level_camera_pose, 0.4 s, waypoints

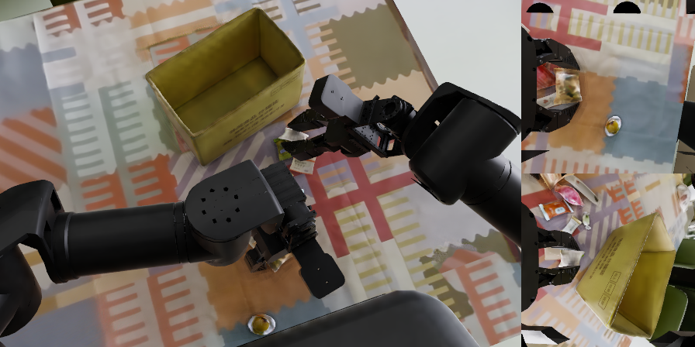R 61 761 295, -58 79 20, 32 0 95, 35. L 37 787 83, 4 100 -8, -87 0 -49, 73. Camera 793, 0 96 28, 100 0 0
R515690324442579520532500595035 L509697271504600492413500451073

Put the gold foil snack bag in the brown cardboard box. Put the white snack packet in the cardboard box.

R515690324442579520532500595027 L509695271504600492413500451071
